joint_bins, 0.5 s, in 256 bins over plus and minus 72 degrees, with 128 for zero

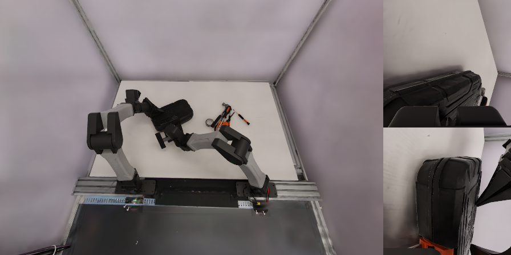R joints 62 128 77 19 30 -74, 364 118 49, 79 41 -46, 40 23 89, 74. L joints 4 107 65 -10 37 -49, 419 205 76, 53 -57 -63, 39 -50 77, 2. Camera -123 14 843, 49 1 -87, 2 -100 0

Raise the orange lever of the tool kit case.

128 127 128 128 128 128 254 128 128 128 127 128 128 9
